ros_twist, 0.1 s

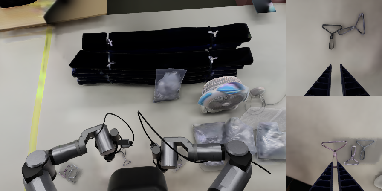R 236 -169 60, 1 -1 -100, 58 -81 1, 11. L 331 129 57, 1 -1 -100, -99 -10 -1, 21. Camera 50 -44 1299, 44 -2 -90, -8 -100 -1

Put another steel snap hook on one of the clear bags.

right_twist: {linear: {x: -0.003, y: -0.022, z: 0.000}, angular: {x: -0.01, y: 0.00, z: -0.04}}
right_gripper: {position: 0.000}
left_twist: {linear: {x: 0.015, y: -0.027, z: -0.001}, angular: {x: 0.01, y: 0.07, z: -0.14}}
left_gripper: {position: 0.021}
